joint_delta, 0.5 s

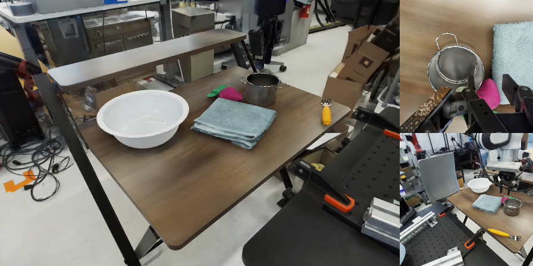R joints 33 35 -39 -113 32 136 -40, 597 -55 134, -3 0 -100, -25 97 1, 38. Camera 212 476 374, 62 -51 -59, -64 -77 -1

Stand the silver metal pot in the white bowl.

R495509509502523524473499
